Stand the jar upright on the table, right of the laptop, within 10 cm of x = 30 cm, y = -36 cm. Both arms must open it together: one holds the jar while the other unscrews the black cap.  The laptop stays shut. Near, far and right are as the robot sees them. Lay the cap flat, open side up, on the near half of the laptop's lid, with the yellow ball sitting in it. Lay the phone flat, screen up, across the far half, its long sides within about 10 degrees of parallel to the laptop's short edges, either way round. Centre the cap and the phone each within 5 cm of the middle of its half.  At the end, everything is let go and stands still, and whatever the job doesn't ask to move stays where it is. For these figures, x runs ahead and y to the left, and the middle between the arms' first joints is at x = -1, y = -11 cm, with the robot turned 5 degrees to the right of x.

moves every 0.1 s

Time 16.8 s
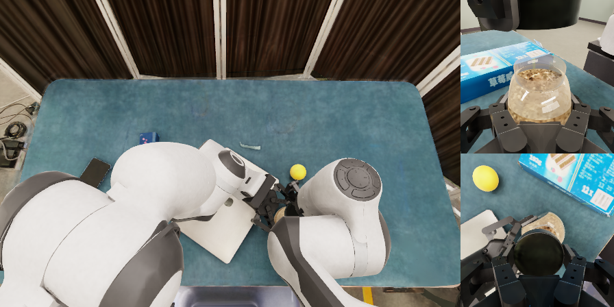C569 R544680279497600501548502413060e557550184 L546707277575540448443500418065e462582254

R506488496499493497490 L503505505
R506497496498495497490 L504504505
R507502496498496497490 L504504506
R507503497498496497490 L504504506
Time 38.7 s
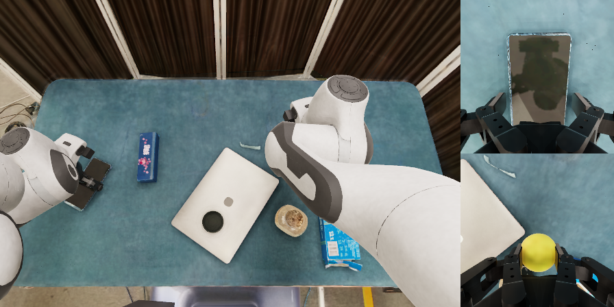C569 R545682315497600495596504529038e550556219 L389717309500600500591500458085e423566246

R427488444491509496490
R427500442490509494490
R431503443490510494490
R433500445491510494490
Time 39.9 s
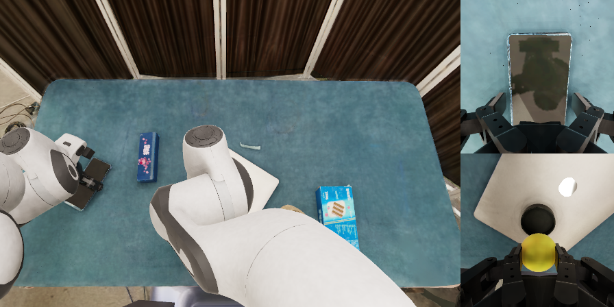C569 R489695277501595468600501506038e535558218 L388717309500600500591500458085e423566246

R501537506
R499524506
R497516506
R497514505
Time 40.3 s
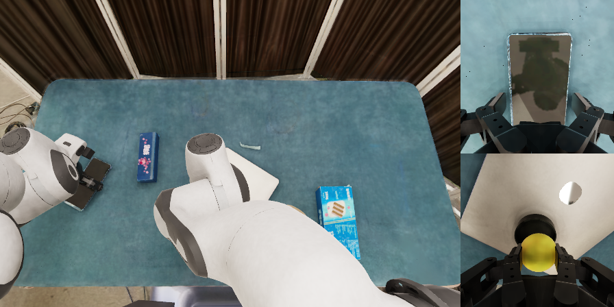C569 R489704277502595468600499504038e531561223 L388717309500600500591500458085e423566246

R498514504
R499511504
R500508504
R500505504
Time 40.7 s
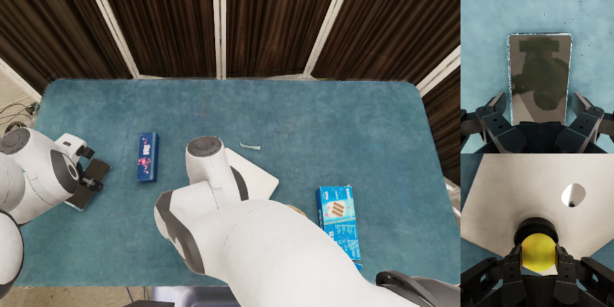C569 R489707277502595468600499504038e529562224 L388717309500600500591500458085e423566246

R499503505
R499502504
R500501502
hold
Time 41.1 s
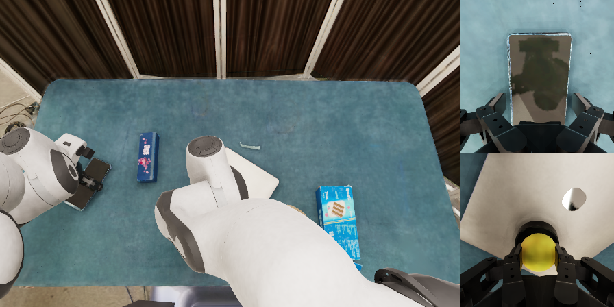C569 R489707278501595469600500504038e529563225 L388717309500600500591500458085e423566246

hold
hold
hold
R500500500500499500540 L500500500500500501460
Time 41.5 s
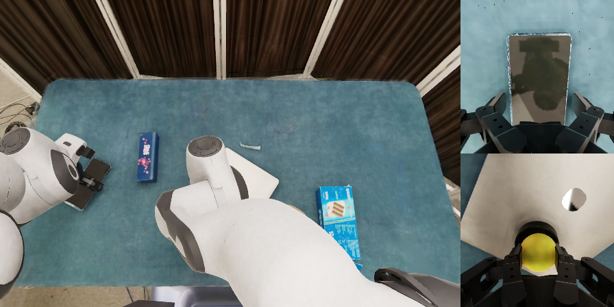C569 R489707278501595469600500504038e529563225 L389717309500600500591500458084e423566246

R500500500500499500540 L499500500500500501460
R500500500500500500540 L499500500500500501460
R501500500500500500539 L499500499499500500460
R501500500500500500528 L498501499499500500460
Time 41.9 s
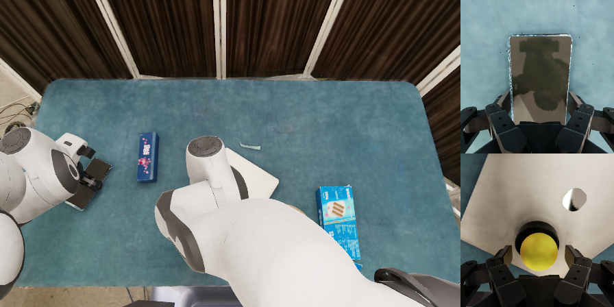C569 R489707278501595469600500505075e529563225 L389717309500600501591500458070e423566246

R501500500500500500516 L498501499499500500460
R500500500500500500505 L498501499
L498501499
L498501499
L498501499
L499501499
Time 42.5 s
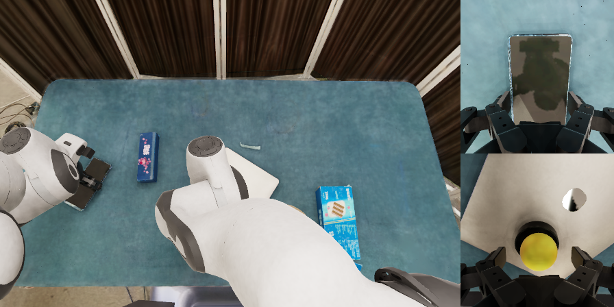C569 R489707278501595469600500505085e529563225 L389717309500600500591500458070e423566246

hold
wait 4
R500493502
R500485505
R504467510 L500493499
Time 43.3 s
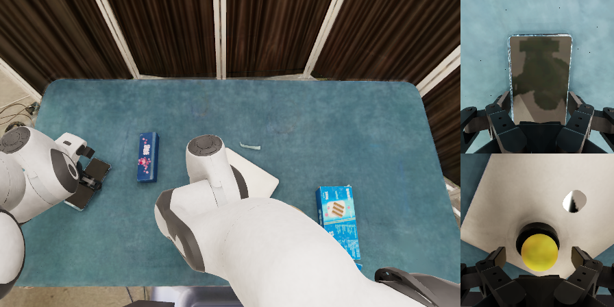C569 R488706279501595470600501505085e530562224 L388717309500600500591500458070e423566246

R508451513 L500485499
R534445511501500499500 L501465499
R560446507504499499500 L503446500
R583458499505499499500 L523430502503506499490
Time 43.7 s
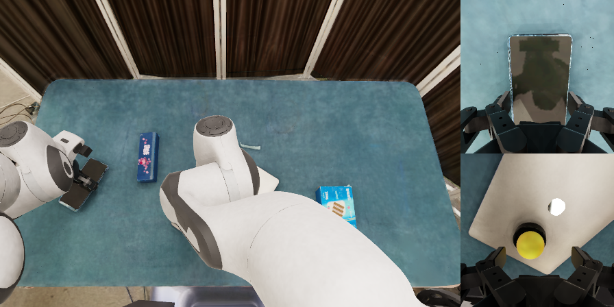C569 R495694285500596471600502504085e536558220 L387713309498600496590500456070e424564243

R596469490505499499500 L544419503504513498490
R601477482505499499500 L571434500505522497490
R598480480506499499500 L590453495504528497490
R594481481507499499500 L600474490504533497490
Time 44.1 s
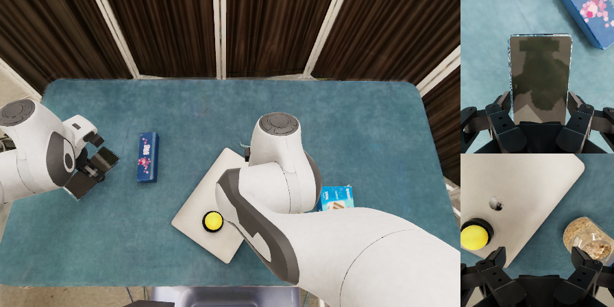C569 R525688285500597475600501504085e549553210 L404697312498600497577500437070e428557231

R590482482508499499500 L602486489503536497490
R580483483507499500500 L598490490503537497490
R571484484507499500500 L593488493504538498490
R552487486506498500500 L590486496505538498490
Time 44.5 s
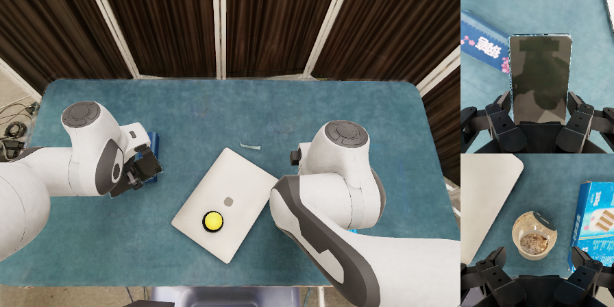C569 R550684283500598481600501503085e558551201 L434698310498600495549497413070e434556228

R537490487505498500500 L589484497505538498490
R519494489503498500500 L589484498505538497490
R508496490 L589484501505539497490
R503498491 L589485504504539497490
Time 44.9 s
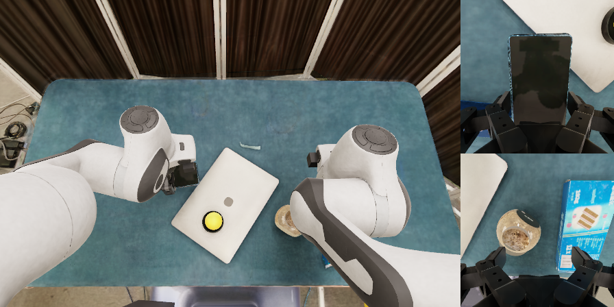C569 R556683282499599483600502503085e561550196 L461697308498600497511497401070e440556227

R502498491 L590487506504538498490
R502498491 L590490507502538498490
R502498492 L591492507502538498490
R501498492 L589501507501538498490
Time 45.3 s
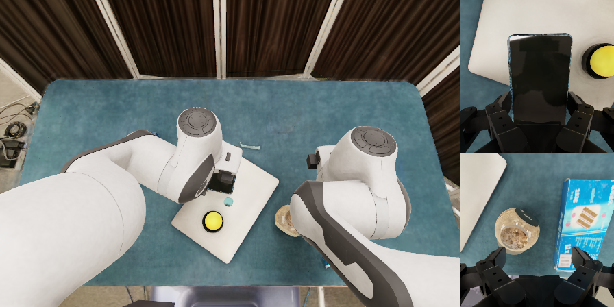C569 R557683281500599483600501505085e561550196 L489696308499600499473499404070e447559230

R500498494 L587509508501537499490
R499498497 L565526508501527499490
R499498499 L545541508501518498490
L524541509501510498490
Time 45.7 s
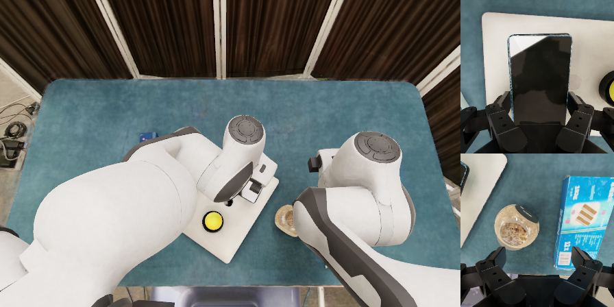C569 R557682280500599485600501506085e562550193 L507706307497600498449497414070e455565238

L512535510502506497490
R499501501 L508520510503504497490
R500502501 L507506510503503496490
R500500500 L500500500500500500490
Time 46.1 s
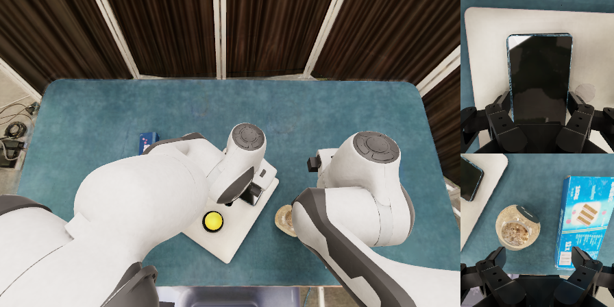C569 R557682280500599485600501505085e562550193 L508714308497600497447496415070e459570243

hold
hold
hold
L500500500500500500515
